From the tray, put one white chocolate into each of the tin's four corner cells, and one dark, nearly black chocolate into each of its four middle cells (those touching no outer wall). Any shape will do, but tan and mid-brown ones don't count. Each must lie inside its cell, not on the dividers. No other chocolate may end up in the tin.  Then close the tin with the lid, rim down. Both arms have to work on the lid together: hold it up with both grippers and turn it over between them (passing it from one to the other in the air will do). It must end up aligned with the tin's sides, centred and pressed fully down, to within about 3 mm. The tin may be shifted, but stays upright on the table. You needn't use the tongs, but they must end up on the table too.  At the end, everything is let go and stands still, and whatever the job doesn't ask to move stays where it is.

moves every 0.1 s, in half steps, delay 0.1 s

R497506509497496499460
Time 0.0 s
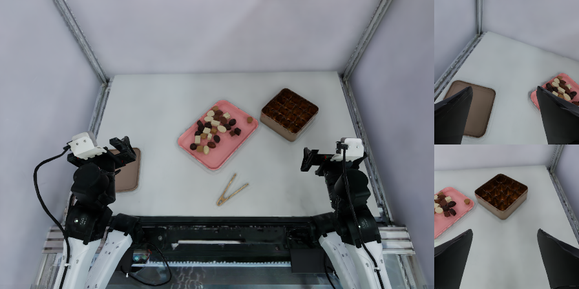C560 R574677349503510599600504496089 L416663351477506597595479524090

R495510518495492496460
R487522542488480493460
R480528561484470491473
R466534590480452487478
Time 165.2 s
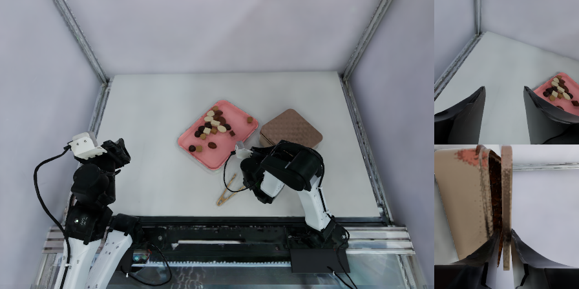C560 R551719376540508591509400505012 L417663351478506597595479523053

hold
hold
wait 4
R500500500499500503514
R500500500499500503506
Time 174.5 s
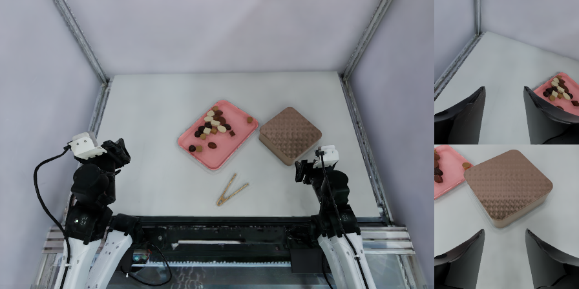C560 R570705353490525596600501510054 L417663351478506597595479523053

hold
hold
hold
hold
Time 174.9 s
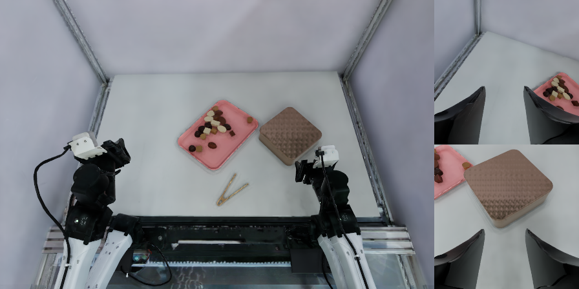C560 R570705353490525596600501510054 L417663351478506597595479523053

hold
hold
hold
hold
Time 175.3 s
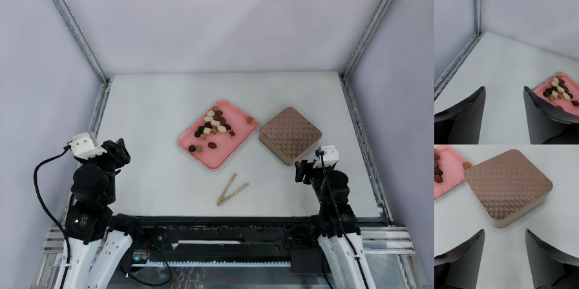C560 R570705353490525596600501510054 L417663351478506597595479523053

done
